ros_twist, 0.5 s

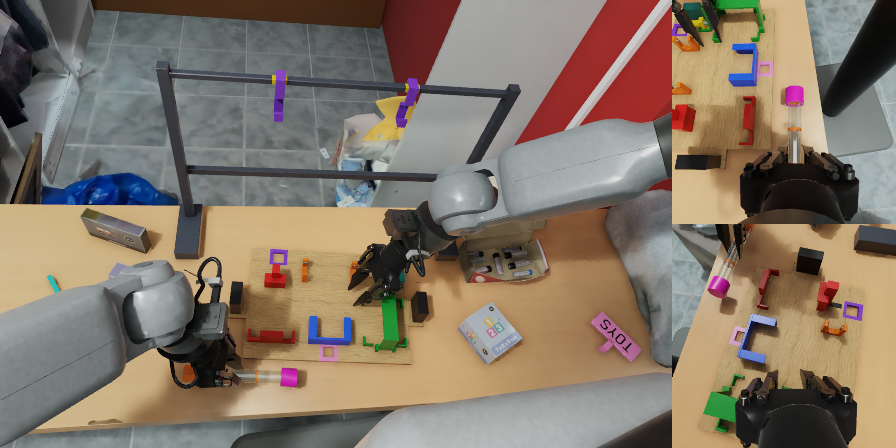R 385 17 41, -4 37 -93, 99 11 0, 34. L 263 235 35, -6 -37 -93, -99 16 0, 21. Camera 15 232 873, 53 -20 -83, -16 -98 14

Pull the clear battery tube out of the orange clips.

right_twist: {linear: {x: 0.000, y: 0.000, z: 0.000}, angular: {x: 0.00, y: 0.00, z: 0.00}}
right_gripper: {position: 0.034}
left_twist: {linear: {x: 0.000, y: 0.000, z: -0.020}, angular: {x: 0.00, y: 0.00, z: 0.00}}
left_gripper: {position: 0.009}
